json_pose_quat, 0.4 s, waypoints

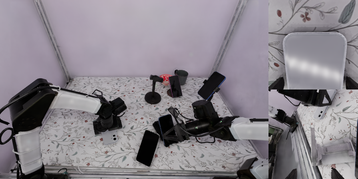R 162 -119 124, -3 90 -42, 60 -32 -73, 52. L 262 165 16, 23 10 -97, 31 -95 -2, 93. Camera -174 4 668, 76 3 -64, 2 -100 -2
{"right": {"position": [0.162, -0.119, 0.124], "rotation": [0.513, -0.798, -0.275, -0.156], "gripper": 0.052}, "left": {"position": [0.262, 0.165, 0.016], "rotation": [0.030, -0.980, -0.155, -0.123], "gripper": 0.093}}

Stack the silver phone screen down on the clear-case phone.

{"right": {"position": [0.165, -0.081, 0.106], "rotation": [0.511, -0.797, -0.278, -0.164], "gripper": 0.048}, "left": {"position": [0.257, 0.158, 0.048], "rotation": [0.017, -0.982, -0.152, -0.111], "gripper": 0.094}}
